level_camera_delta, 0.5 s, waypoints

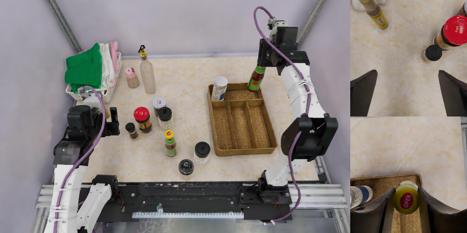R 336 687 657, 3 60 80, 100 0 -4, 31. L -290 722 394, 0 58 82, 100 1 0, 88. Camera 952, -3 87 50, 100 4 0

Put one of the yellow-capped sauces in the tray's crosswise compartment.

R502519498503499500469 L500500500
